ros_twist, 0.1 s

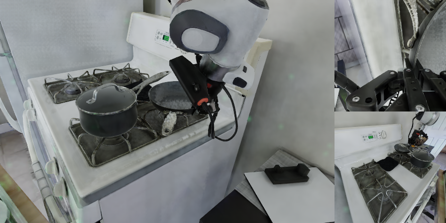R 549 -217 113, 19 34 -92, 40 83 39, 8. Camera 65 -472 437, 68 51 -52, 62 -78 5

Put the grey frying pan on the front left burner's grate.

twist: {linear: {x: -0.026, y: -0.137, z: 0.022}, angular: {x: 0.02, y: -0.03, z: -0.02}}
gripper: {position: 0.000}
